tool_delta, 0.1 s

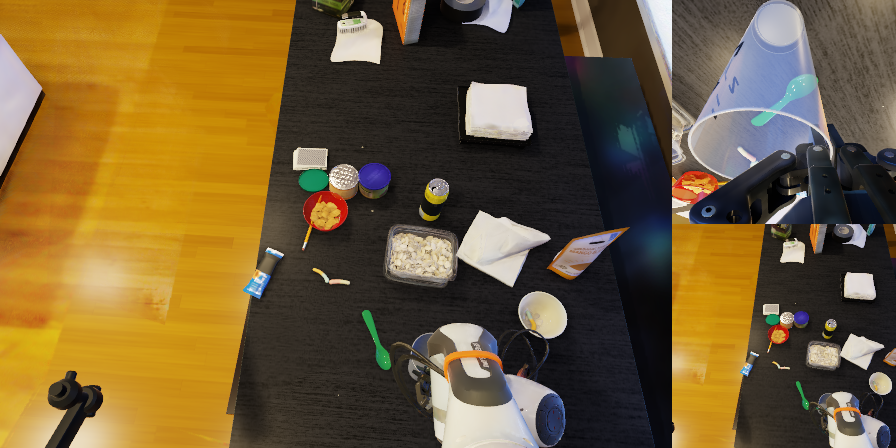R 177 978 152, -35 88 32, -57 7 -82, 6. Camera 1137, 0 89 45, 100 0 0

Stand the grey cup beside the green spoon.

R500500500500500500536
